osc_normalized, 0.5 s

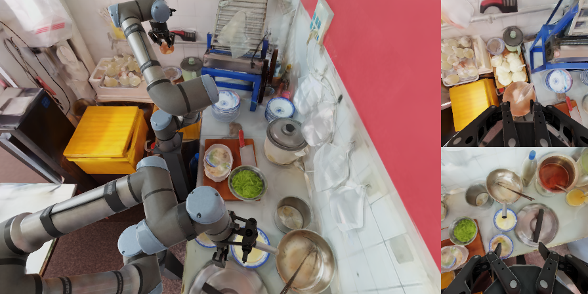R 350 -347 350, 20 -5 -98, -26 -96 0, 87. L 30 597 450, 5 18 -98, 98 -22 1, 41. Camera 321 -504 1091, 0 58 -81, 100 1 0

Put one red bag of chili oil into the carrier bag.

[0.000, 0.000, 0.000, 0.000, 0.000, 0.000, -0.99, 0.294, -0.211, 0.251, -0.023, 0.000, 0.045, 0.99]
